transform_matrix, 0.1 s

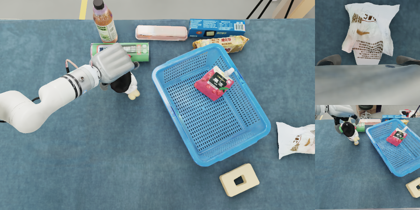R 278 -540 80, 0 28 -96, 100 9 3, 94, tips -16 75 137, -26 159 141, -30 80 95, -44 83 74, -59 83 63. L 449 99 156, 0 0 -100, 62 -78 0, 95, tips 0 73 138, 10 159 145, 25 82 91, 38 85 75, 54 87 61. Camera 167 -4 841, 27 -2 -96, 0 -100 2
right matrix: -0.096 0.995 0.005 0.278 0.957 0.091 0.276 -0.540 0.274 0.031 -0.961 0.080; gripper: 0.094; thumb: -0.016 0.075 0.137; index: -0.026 0.159 0.141; middle: -0.030 0.080 0.095; ring: -0.044 0.083 0.074; little: -0.059 0.083 0.063
left matrix: 0.784 0.620 -0.001 0.449 0.620 -0.784 0.004 0.099 0.001 -0.004 -1.000 0.156; gripper: 0.095; thumb: 0.000 0.073 0.138; index: 0.010 0.159 0.145; middle: 0.025 0.082 0.091; ring: 0.038 0.085 0.075; little: 0.054 0.087 0.061

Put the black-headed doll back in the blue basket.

right matrix: -0.092 0.996 0.011 0.279 0.958 0.085 0.275 -0.538 0.273 0.036 -0.961 0.068; gripper: 0.101; thumb: -0.015 0.075 0.137
left matrix: 0.785 0.620 0.001 0.449 0.620 -0.785 0.004 0.099 0.003 -0.002 -1.000 0.145; gripper: 0.101; thumb: 0.000 0.074 0.138
